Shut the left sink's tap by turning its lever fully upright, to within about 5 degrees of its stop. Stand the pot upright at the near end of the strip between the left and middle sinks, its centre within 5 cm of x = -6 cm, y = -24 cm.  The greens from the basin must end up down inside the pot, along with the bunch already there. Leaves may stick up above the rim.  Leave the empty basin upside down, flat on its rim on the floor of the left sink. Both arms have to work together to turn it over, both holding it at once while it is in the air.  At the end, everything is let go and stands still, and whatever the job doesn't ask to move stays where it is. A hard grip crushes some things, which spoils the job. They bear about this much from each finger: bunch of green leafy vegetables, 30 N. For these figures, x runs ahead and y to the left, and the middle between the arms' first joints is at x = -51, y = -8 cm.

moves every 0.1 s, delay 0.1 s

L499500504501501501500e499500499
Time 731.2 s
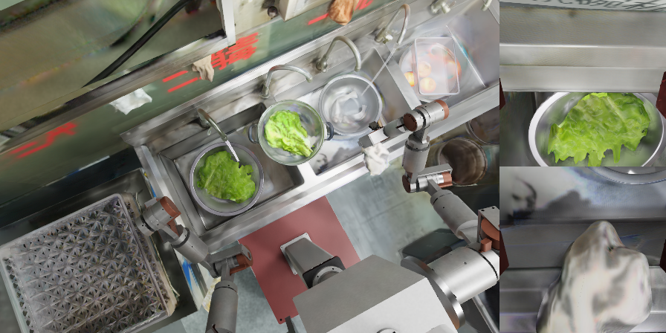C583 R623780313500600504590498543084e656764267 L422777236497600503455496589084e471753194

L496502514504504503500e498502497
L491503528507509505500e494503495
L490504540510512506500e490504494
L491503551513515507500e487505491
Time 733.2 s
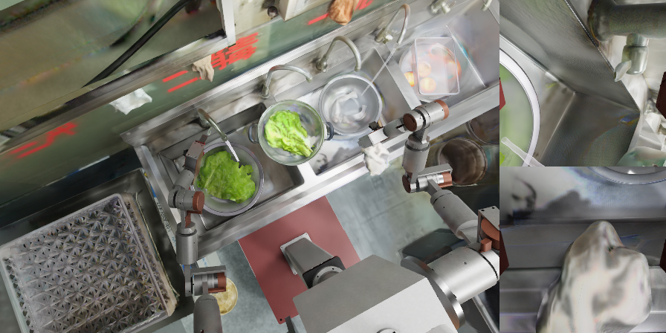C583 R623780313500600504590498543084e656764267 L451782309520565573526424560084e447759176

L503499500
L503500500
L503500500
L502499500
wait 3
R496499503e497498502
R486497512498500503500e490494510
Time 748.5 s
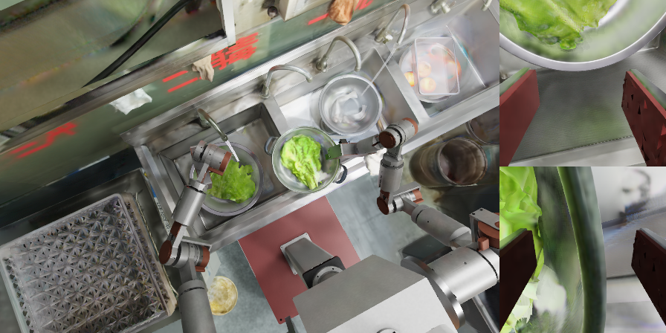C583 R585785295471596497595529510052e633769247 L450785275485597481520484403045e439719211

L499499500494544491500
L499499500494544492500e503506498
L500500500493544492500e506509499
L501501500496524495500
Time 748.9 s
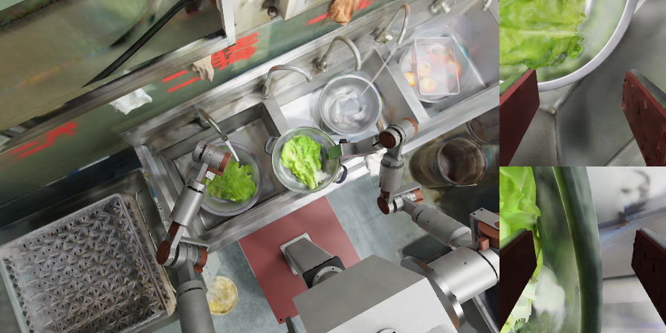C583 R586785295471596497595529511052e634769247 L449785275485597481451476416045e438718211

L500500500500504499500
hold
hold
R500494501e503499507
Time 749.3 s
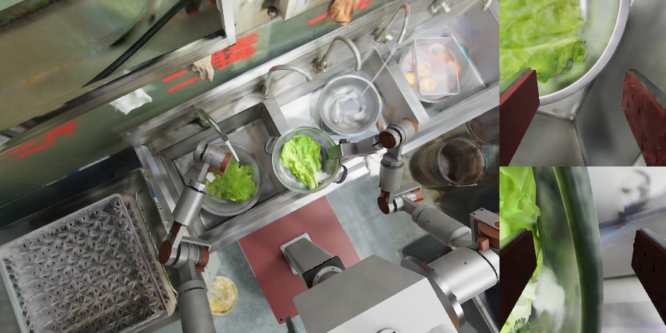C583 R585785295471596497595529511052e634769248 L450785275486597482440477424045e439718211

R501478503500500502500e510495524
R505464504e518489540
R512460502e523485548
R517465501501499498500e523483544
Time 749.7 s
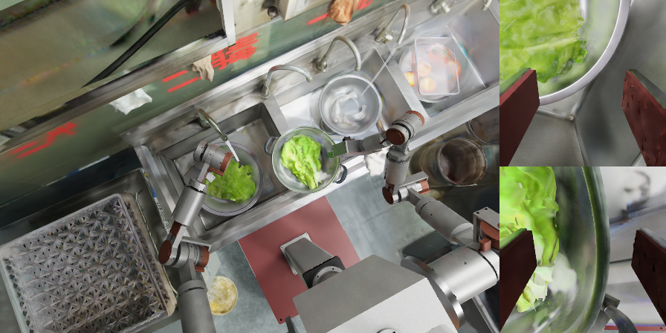C583 R587774296469595496595531510052e639766258 L450785275486597482440477424045e439718211

R513478501e515487529
R506492501e506495511
R502498500
hold
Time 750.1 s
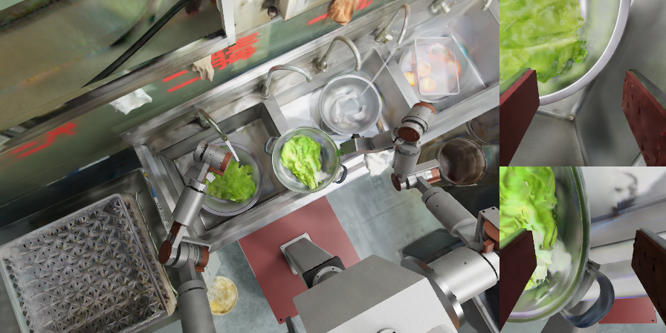C583 R591766296471596497595529511052e645762269 L450785275486597482440477424045e439718211

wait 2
R500500500e501500500
R500501498498499502500e504501499
R501502495495498504500e509503498
R502503493493497506500e513504497
R502502491492497508500e517505495
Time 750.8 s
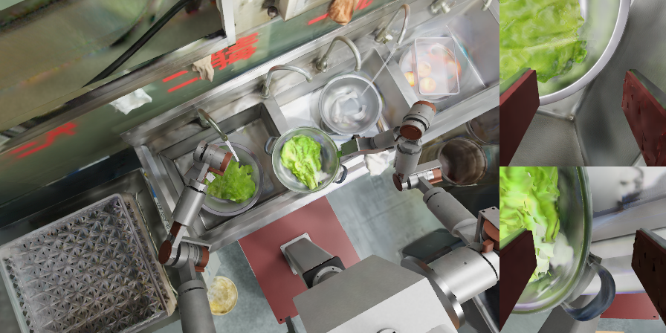C583 R591767294467594492593534512052e647763269 L450785275486597482440477424045e439718211

R503500489491497510500e520505494
R505498487489497511500e523505493
R506494487488498513500e525505493
R508489487487498514500e527504492
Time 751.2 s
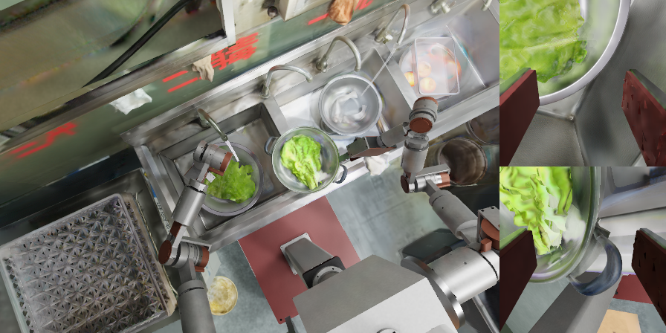C583 R592766289453585476586550509052e656765266 L450785275486597482440477424045e439718211

R510483487487498516500e528503492
R513479489487500517500e529503490
R516474491486501517500e529502490
R518469493486501517500e529500491
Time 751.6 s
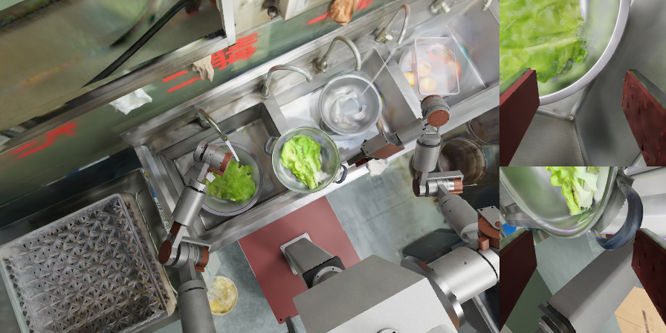C583 R597758284435565460571570498052e668766262 L450785275486597482440477424045e439718211

R520466496487501517500e529499491
R522463498488502518500e528498491
R525464501489503517500e526498490
R526464501490502515500e523497492
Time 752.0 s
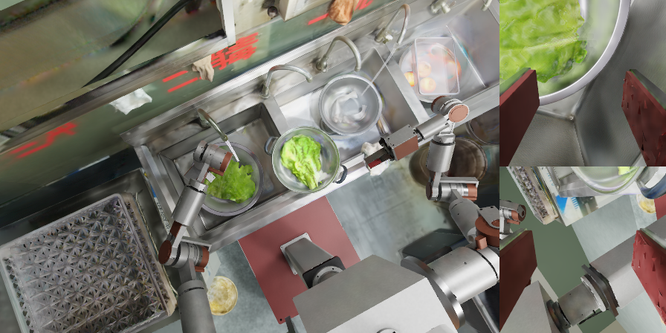C583 R606743283420537452550585482052e679766258 L450785275486597482440477424045e439718211

R525466503491502514500e521496494
R522471504493502512500e518497494
R520476503494502509500e514497495
R515482502496501507500e510498497
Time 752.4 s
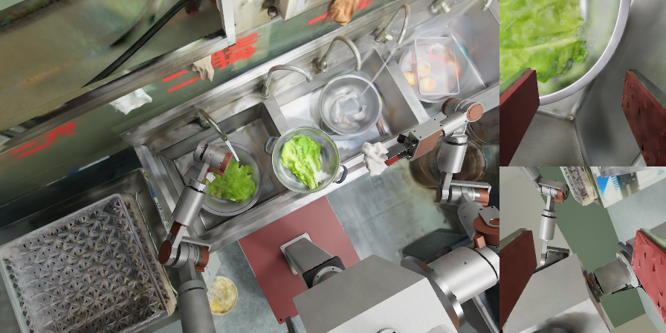C583 R616729284414514452532590469052e688765255 L450785275486597482440477424045e439718211

R509489502498501504500e506498498
R503496501e502499499
hold
hold
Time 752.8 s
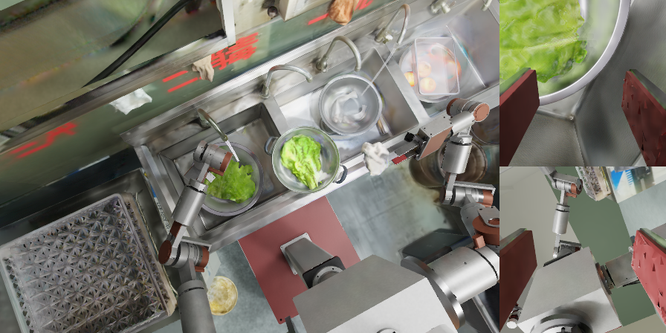C583 R619725285413509452527590466052e690764255 L450785275486597482440477424045e439719211

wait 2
L502505497e503506498
L505519489499498501500e508522492
L508535478498495501500e515540484
L511547467497493501500e521553475
L511554456496491501500e527559467
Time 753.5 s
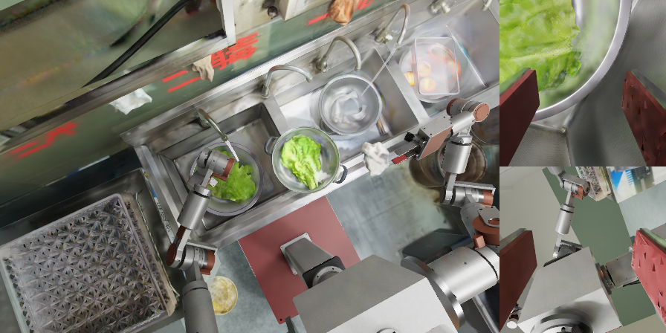C583 R619725285413509452527590466052e690764255 L451796268485597479444474421045e443730206

L509553450495489502500e529558462
L507547448495489503500e529549462
L505535455495491502500e524537467
L504522469496494501500e516522479
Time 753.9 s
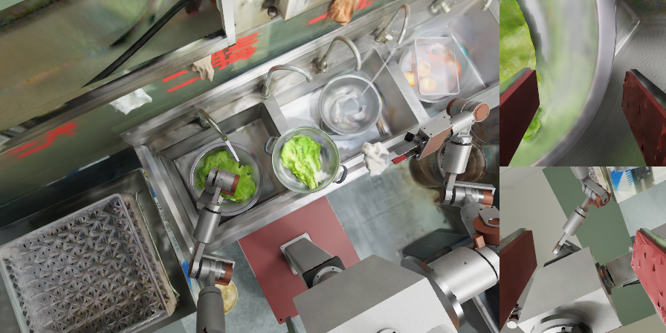C583 R619725285413509452527590466052e690764255 L454816248485594471458467415045e453752192

L502508488499497501500e507509491
L501502498
hold
hold
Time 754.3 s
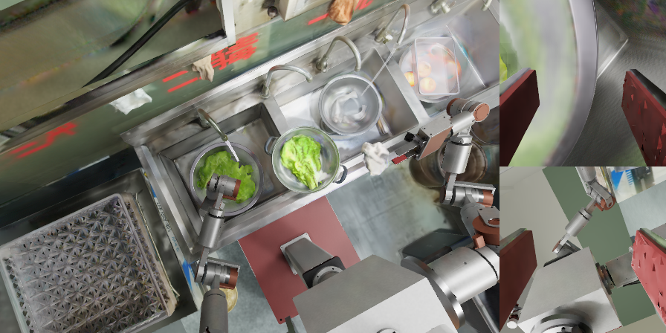C583 R619725285413509452527590466052e690764255 L455819243485594468462465414045e457757187

hold
L499505498
L498510497
L498512496500499500500
L498512496
L499507498
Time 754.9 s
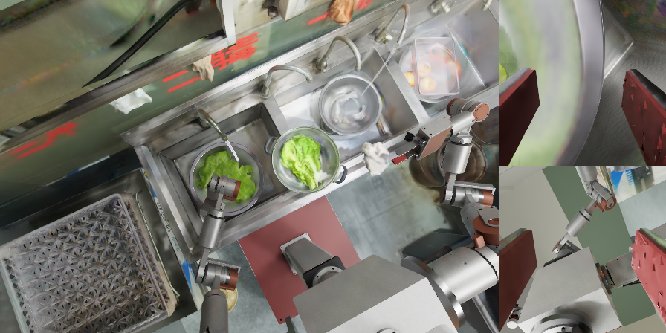C583 R619725285413509452527590466052e690764255 L455823243486594469462466414045e457758186

L499506498e494498499
L499508498e493499499
L498507498
L499507498
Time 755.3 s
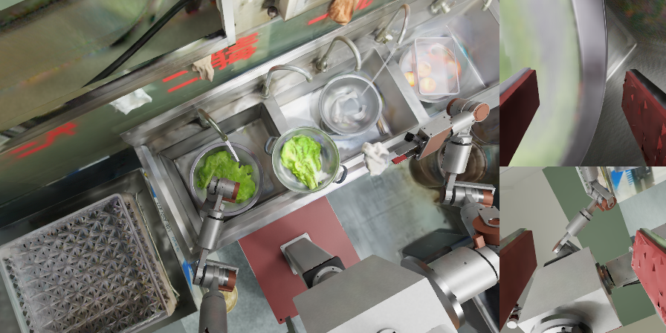C583 R619725285413509452527590466052e690764255 L454826242486594469463466414045e456758185

L499507497
L499506497
L499505498
L499505499
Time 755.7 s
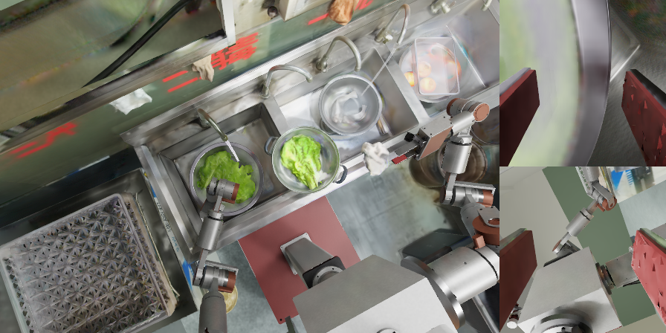C583 R619725285413509452527590466052e690764255 L454829241486594469463466414045e455758184

L499505499
L500504498
L500504498
L499503499e495498500
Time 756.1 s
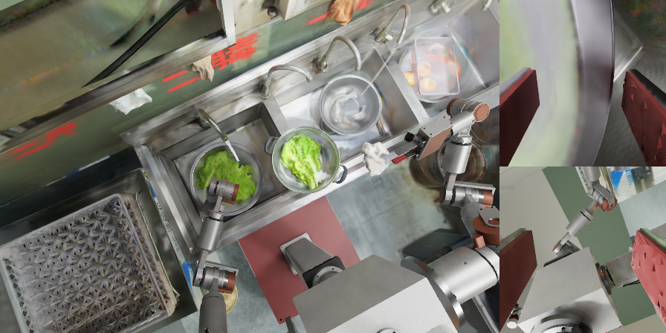C583 R619725285413509452527590466052e690764255 L454831240486594469463466414045e455759183

L499503499e494498501
L499503499
L500502499
L500502499
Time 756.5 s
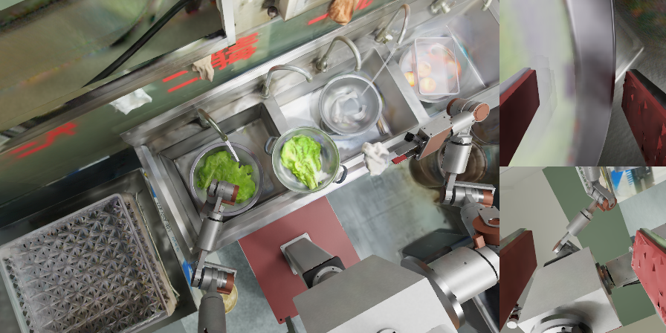C583 R619725285413509452527590466052e690764255 L454832239486594469463466414045e454759183

L500502499
L499502499
L500502500
L500503499
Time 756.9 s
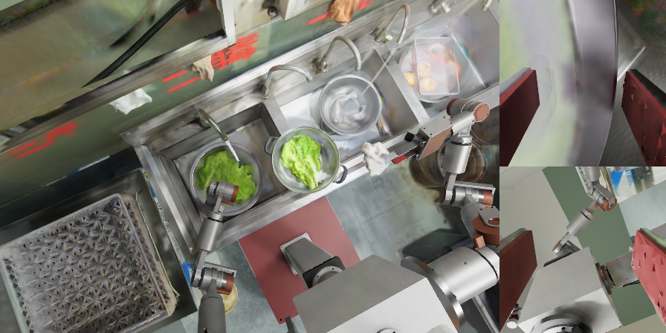C583 R619725285413509452527590466052e690764255 L453833239486594469463466414045e454759182

L500503499
L500502499
L499502500
L499502500
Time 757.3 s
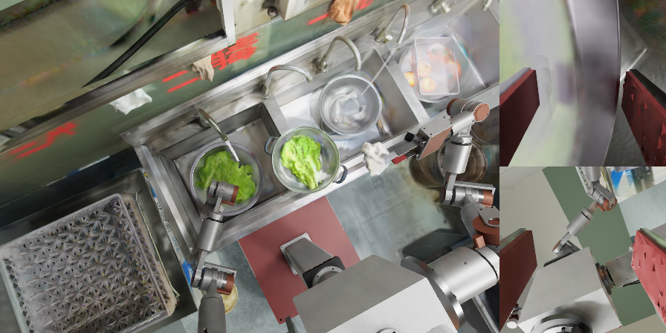C583 R619725285413509452527590466052e690764255 L453834239486594469463466414045e454759182

L500502499
hold
hold
hold
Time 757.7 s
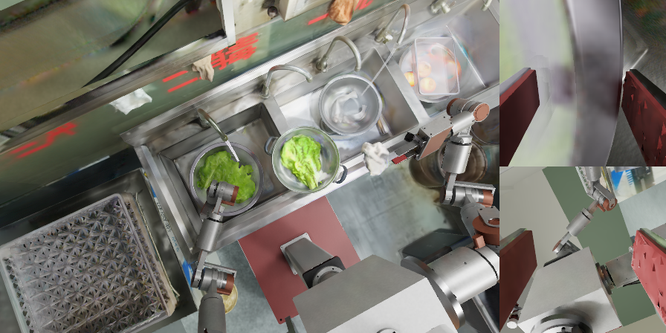C583 R619725285413509452527590466052e690764255 L453834239486594469463466414045e454760181

hold
L505504504503500497500e504504496
L515512514511501491500e514514482
L520517521520501488500e524524467
L512516519523499489500e530527458
L499511513521497493500e530523460
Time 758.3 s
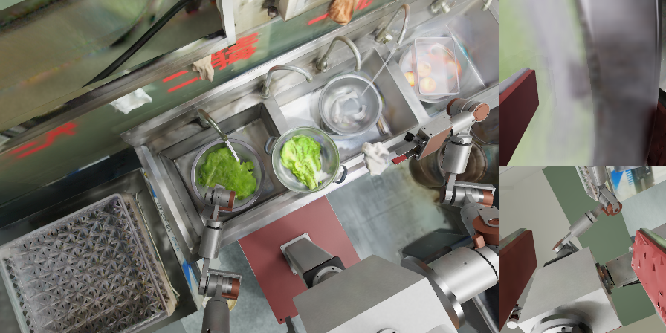C583 R619725285413509452527590466052e690764255 L458839245498599489458489410046e460766173

L492506504513497497500e521514473
L497503500505499499500e509506488
hold
hold
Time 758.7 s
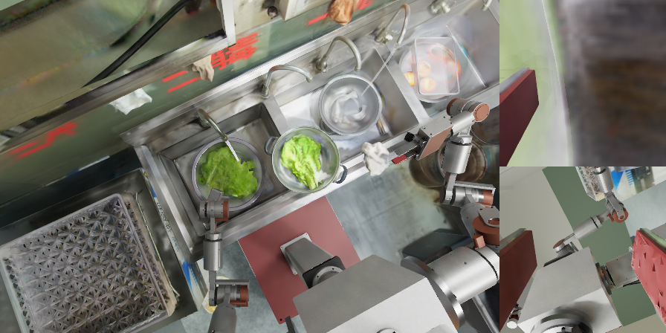C583 R619725285413509452527590466052e690764255 L457842247503600505460506408046e467771163

hold
hold
L500500500500500500492
L500500499500500500492
L500500500500500500484
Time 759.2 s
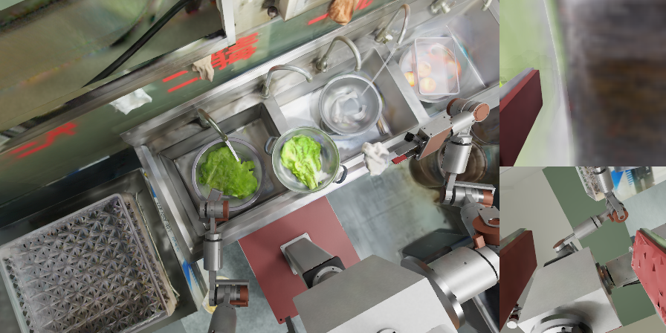C583 R619725285413509452527590466052e690764255 L457842247503600506460506408041e467771163

L500500500500500500484
L500500500500500500484
L500500500500500500484
L500500500500499500492
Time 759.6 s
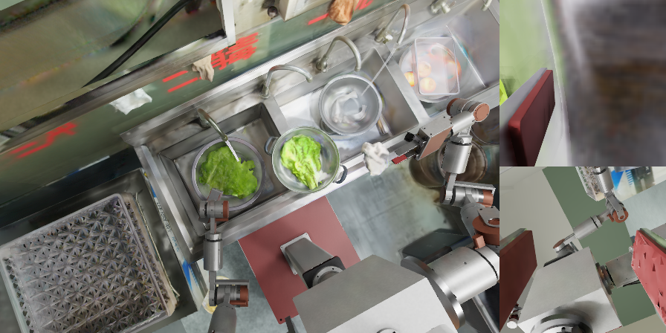C583 R619725285413509452527590466052e690764255 L457842248503600506460507409028e467771163

L500500499500499500492
L500500500500500500492
hold
hold
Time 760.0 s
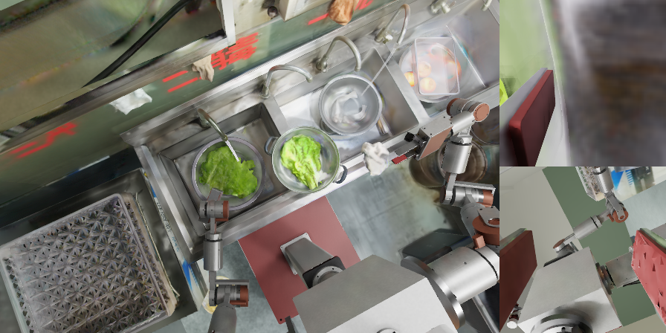C583 R619725285413509452527590466052e690764255 L457842248503600506460507408027e467771163

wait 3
L500494501501500500490
L500489501502500499490
L501487501502500499490
L501487502502500499485
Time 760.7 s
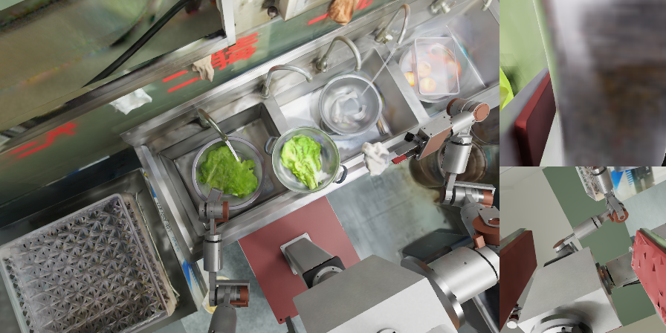C583 R619725285413509452527590466052e690764255 L457838249504600508460509409024e467771162

L501487502503500499486e490500495
L501487502503500499487e489500495
L499488501502500499488
L500487502502500499492
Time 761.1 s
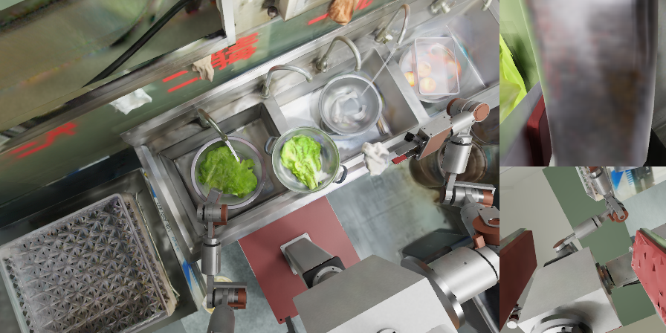C583 R619725285413509452527590466052e690764255 L458833249505599511461513409018e465772161

L501487502503501499492
L501486502503501499492
L501486502502500499490
L501487502502500499490
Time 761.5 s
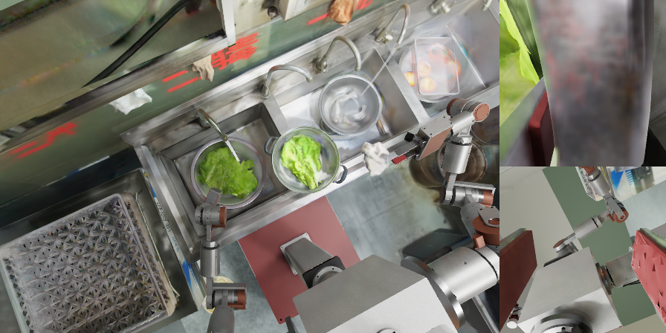C583 R619725285413509452527590466052e690764255 L458827250507599515461516409017e465772160

L501487502503501499490e492499497
L500486503503501499490e492499497
L499493501
L500498501
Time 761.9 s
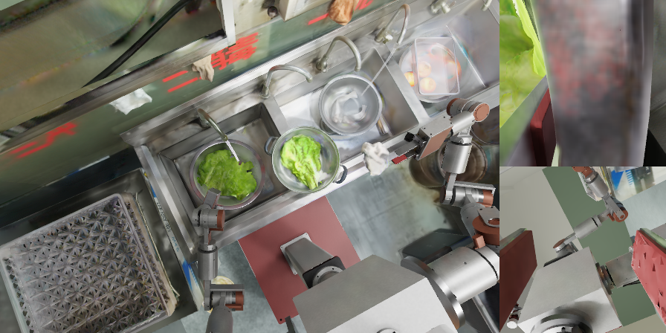C583 R619725285413509452527590466052e690764255 L458822250508598518461519410017e463772159

hold
hold
L500496500500499499490e499500501
L499487499500498495490e496498504
L498474498499497489490e492495509
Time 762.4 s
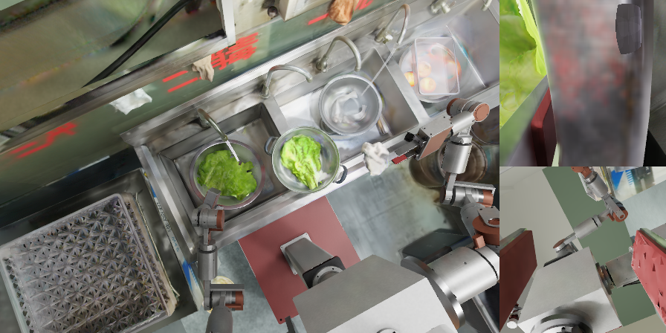C583 R619725285413509452527590466052e690764255 L458821250510598518463520410016e462771160

L498461497499496485490e489492513
L498448498501497483490e486491515
L499440496503499482490e485489515
L500435492504501482490e485488516
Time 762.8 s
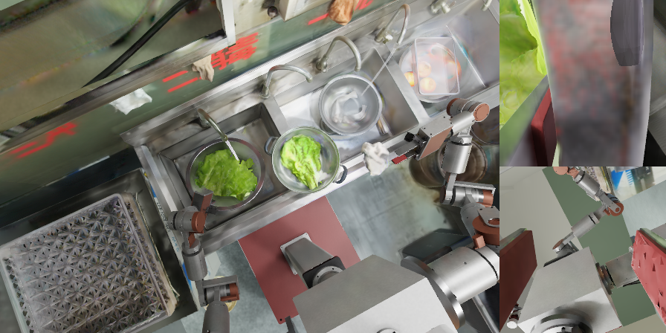C583 R619725285413509452527590466052e690764255 L458803248532593518473527408016e458768165

L500434489506504484490e486488516
L499438487507506487490e488488515
L498448486506506490490e489489513
L498461488505506494490e492491510
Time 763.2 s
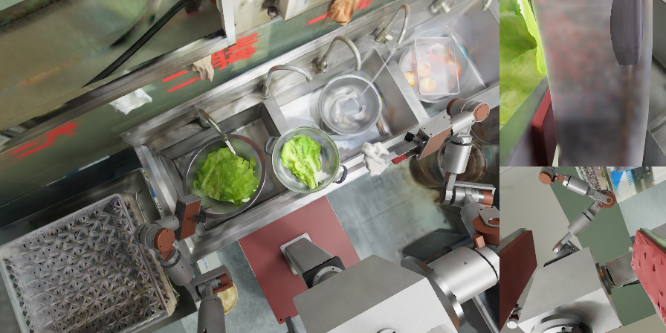C583 R619725285413509452527590466052e690764255 L458776243553582523476540412016e452763171

L499477493504504497490e495495506
L500491498e499498502
hold
hold
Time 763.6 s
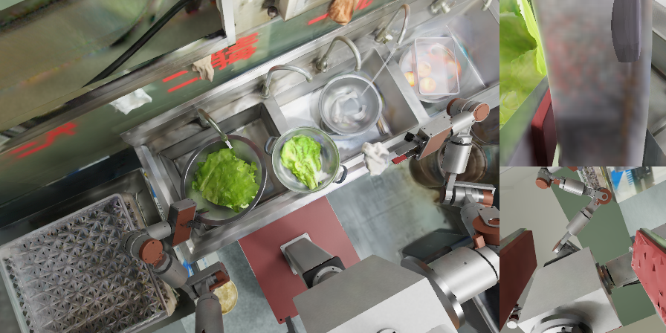C583 R619725285413509452527590466052e690764255 L457767240557578524475545414016e450761174

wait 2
L505497504501502500490e499499502
L518489516503506499490e497494509
L535480528505510498490e495489518
L552472534507514498490e493484524
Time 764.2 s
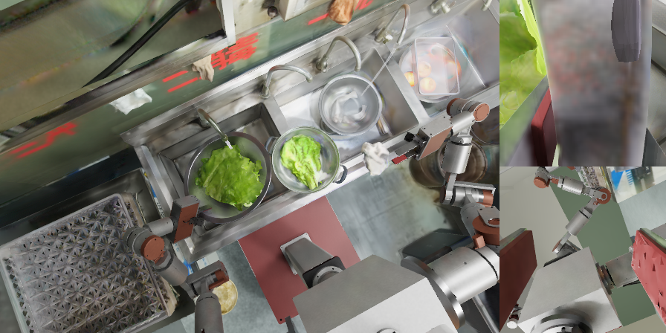C583 R619725285413509452527590466052e690764255 L462764245559577523470547417016e449759177

L566467534507518497490e492479530
L577466528505520497490e492474534
L582468519503520497490e493471535
L582473508501519498490e495469534
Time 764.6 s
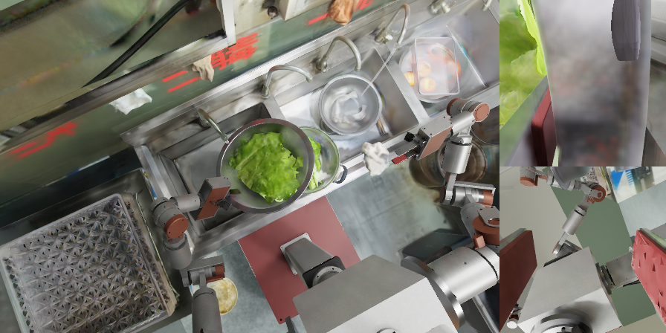C583 R619725285413509452527590466052e690764255 L492751258568573512452556432016e446750189

L576481497499517499490e496469531
L566488490497515500490e497471527
L553494488496512500490e499475522
L539498489497508501490e500480517
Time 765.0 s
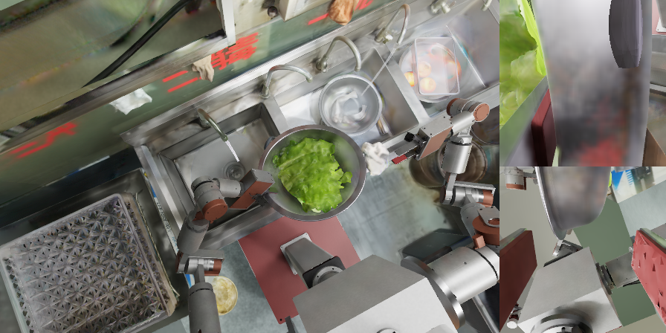C583 R619725285413509452527590466052e690764255 L523744257570572493438555444016e444738201

L521500492498504501490e500489509
L508500497e500495504
hold
hold
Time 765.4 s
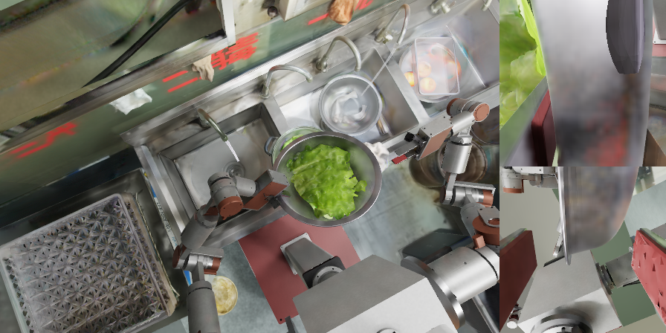C583 R619725285413509452527590466052e690764254 L531743254569572488435553446016e444733205

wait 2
R494499497e501500499
R479497490500502498500e504501495
R464494480500503496500e508501492
R458492471501503496500e510500491
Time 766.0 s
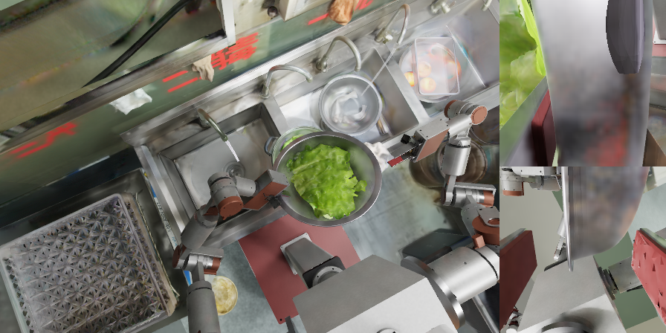C583 R613724282412510454528590466052e691764253 L531743254569572488435553446016e444733205

R463492469501502498500e510500491
R477495478e507500494
R492498491e502500498
hold
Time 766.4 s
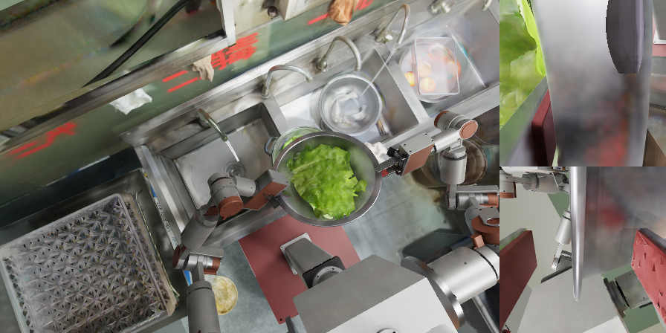C583 R600721271411513456530589465052e695764250 L531743254569572488435553446016e444733205

hold
hold
hold
R500500500500500500460
R500500500500500500460
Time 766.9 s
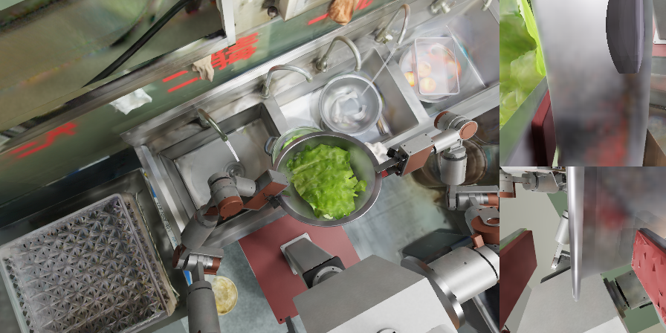C583 R600721271411513456530589465043e695764250 L531743254569572488435553446016e444733205

R500500500500500500467
R500500500500500500483
R500500500501500500493
R500500500501500500495
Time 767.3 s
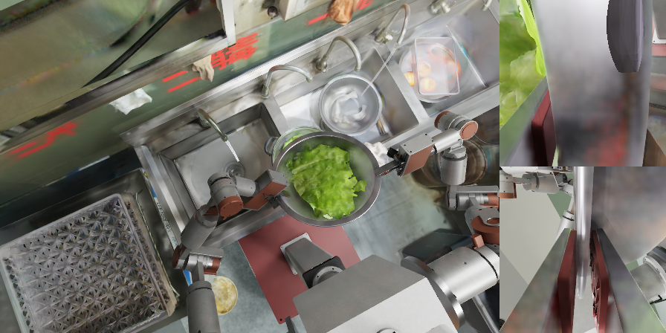C583 R600721271411513456530589465007e695764250 L531744254568572488434553446016e444733205

R500500500500500500495
R499500500500500500495
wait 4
R502501501498501499495 L504499495497499500490
R504501502496501497495 L507498491494497499490
R505501502495501497496 L508498489493497498490
R504501501495501497496 L508498489493497498490
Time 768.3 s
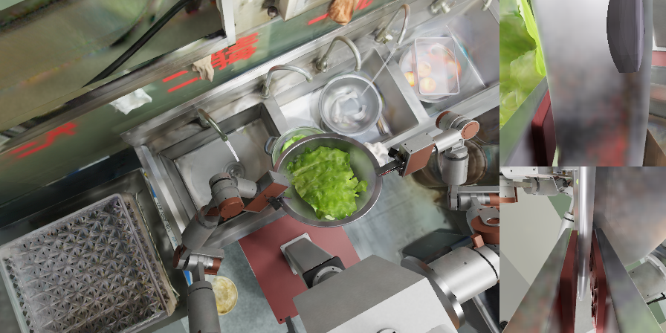C583 R601721272411513457532586461006e696764250 L532743252569571485436550442016e445734205

R504501502495501497496 L508498490494497499490
R504502502495501497496 L509497489494497499490e497500499
R504502502495500497496 L509497489493497499490e497500499
R504502502494500497496 L508498490493497499490
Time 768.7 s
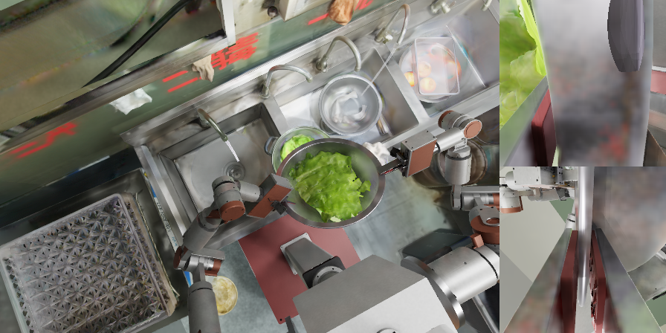C583 R603721272411513457535581453005e698763250 L536742247571568482440545434016e445735204

R504502502494500496496 L508497490493497498490
R504502502494499496496 L509496490493497498490
R504501503494499496496 L510496490492497498490
R503500503493499496496 L509496491492497497490
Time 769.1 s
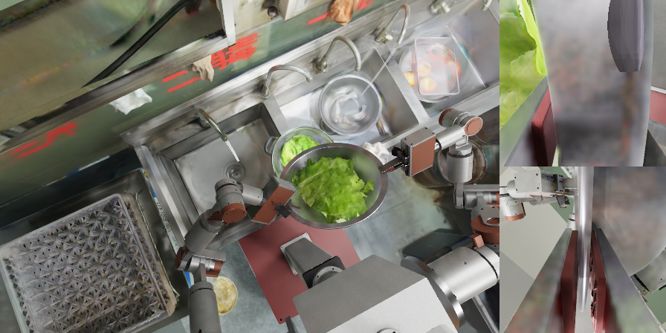C583 R605721274412514455539575446005e700761251 L539741243573564478444539427016e446737203

R503500504492499495496 L509494492491496497490e498502498
R503499505492498495496 L510493492490496496490e497501498
R502496507491498494496 L509492495490497495490
R500494509490497493496 L508492497489497494490
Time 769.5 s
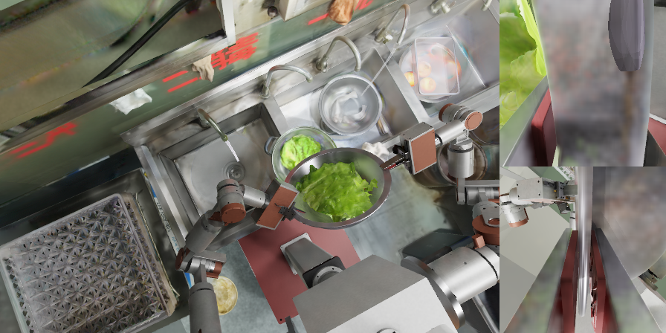C583 R606721276414514452545564438005e701759256 L543739239578557473450530419016e446738202

R499493510490497494496 L506491499490497494490
R498493510490498494496 L505492501490498493490
R497494511491498494496 L504493502490498493490
R497495511491498494496 L503494503491498494490e499502498
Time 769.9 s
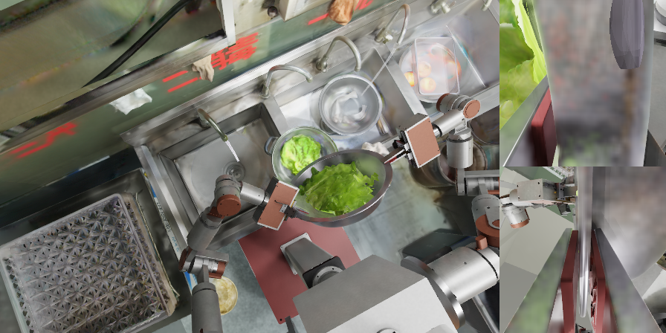C583 R605718280417514446553549431005e699756264 L546735238584545468456521413016e448741201

R496497511491498494496 L502494504491498494490e498501498
R495497511491498494496 L501495505490498493490
R495497511491498494496 L501495505491498493490
R495498511492498494496 L501495505492499494490
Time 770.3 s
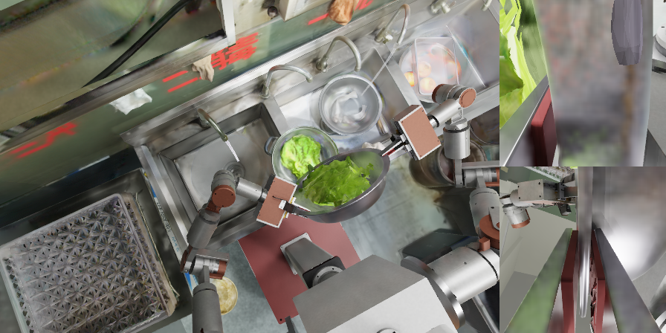C583 R603717286419514443558533426005e695753271 L547733240588532465460512409016e448742199

R495499511492498494496 L500496505492499494490
R495499510492499494496 L499496505492499494490e498501498
R494499510493499495496 L499496506492499495490e496499499
R494500510493498495496 L498497507492498495490
